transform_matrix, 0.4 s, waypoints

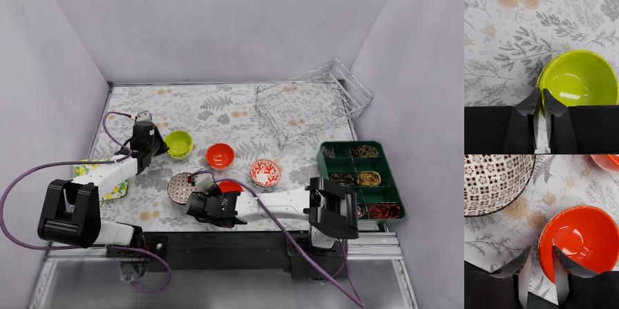R 139 36 67, 60 26 -76, 55 -82 16, 25. L 368 244 81, 77 1 -64, 22 -94 24, 5. Camera -127 -29 888, 48 1 -88, -1 -100 -1
right matrix: 0.580 0.551 0.600 0.139 0.510 -0.820 0.259 0.036 0.635 0.156 -0.757 0.067; gripper: 0.025
left matrix: 0.602 0.218 0.768 0.368 0.328 -0.945 0.011 0.244 0.728 0.245 -0.640 0.081; gripper: 0.005

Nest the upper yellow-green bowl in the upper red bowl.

right matrix: 0.582 0.551 0.598 0.142 0.507 -0.821 0.262 0.034 0.635 0.151 -0.757 0.088; gripper: 0.028
left matrix: 0.601 0.222 0.768 0.368 0.328 -0.944 0.016 0.244 0.729 0.242 -0.640 0.099; gripper: 0.000
